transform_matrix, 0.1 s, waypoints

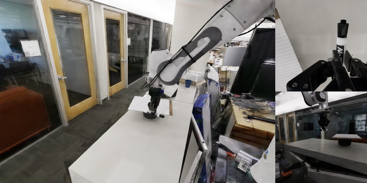R 544 2 155, 0 1 -100, -7 100 1, 16. Camera 275 600 565, 49 -77 -40, -84 -55 3
matrix: -0.997 -0.073 0.005 0.544 -0.073 0.997 0.010 0.002 -0.005 0.009 -1.000 0.155; gripper: 0.016

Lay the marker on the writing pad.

matrix: -0.995 -0.096 -0.003 0.578 -0.096 0.995 -0.005 -0.048 0.003 -0.005 -1.000 0.145; gripper: 0.000
